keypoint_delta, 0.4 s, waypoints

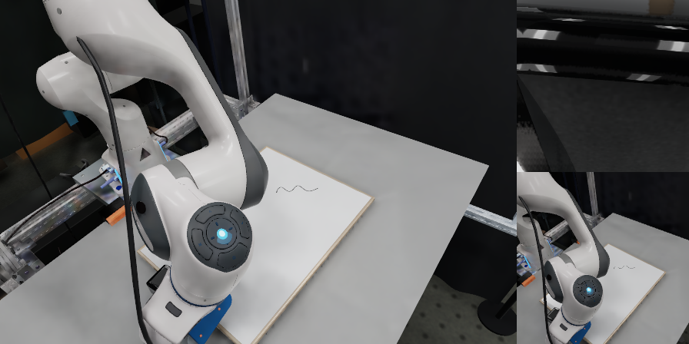R -164 542 282, -35 91 24, -57 0 -82, 79. Camera 582, -7 68 73, 100 10 0

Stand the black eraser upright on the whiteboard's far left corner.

R502502494500499504496499496
